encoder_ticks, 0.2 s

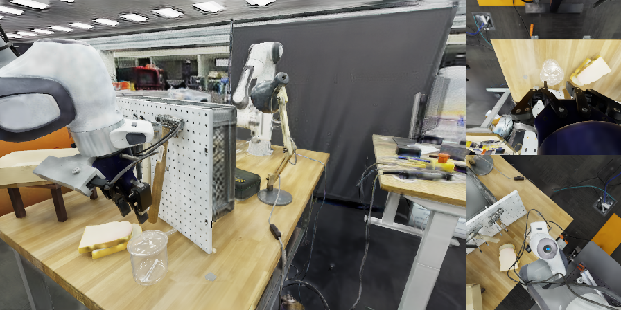R joints -35 -4 28 -160 18 169 -26, 433 -68 187, 23 0 -97, -1 100 0, 52. Camera 150 -471 467, 83 46 -30, 49 -87 3
1655,2002,2371,232,2257,3969,1749,52

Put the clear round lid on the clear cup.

done
